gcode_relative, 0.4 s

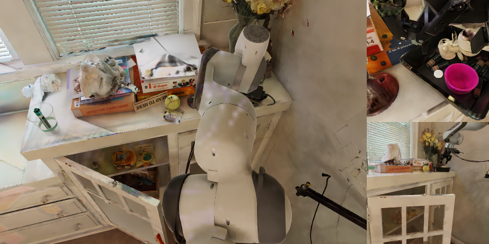R 665 -524 98, 32 -23 -92, -66 -75 -4, 69. Camera 148 -3 747, 55 -30 -78, -48 -88 0

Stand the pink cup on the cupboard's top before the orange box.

G91 G1 X-11.4 Y-1.4 Z4.5 A0.6 B0.5 C-2.1 S72.9
